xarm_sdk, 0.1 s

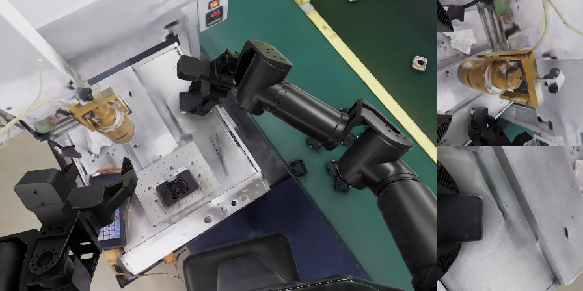R 554 31 -20, 9 52 -85, 99 -17 0, 60. L 371 233 211, 80 -12 -59, -13 -99 2, 94. Camera 208 38 754, 25 -6 -97, -23 -97 0
right.set_servo_cartesian([554.0, 30.7, -20.1, 179.9, -32.0, 80.3])
right.set_gripper_position(541)
left.set_servo_cartesian([370.7, 232.8, 210.8, 177.8, -53.9, -5.5])
left.set_gripper_position(850)

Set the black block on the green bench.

right.set_servo_cartesian([550.5, 15.3, 4.3, 179.8, -32.0, 80.3])
right.set_gripper_position(426)
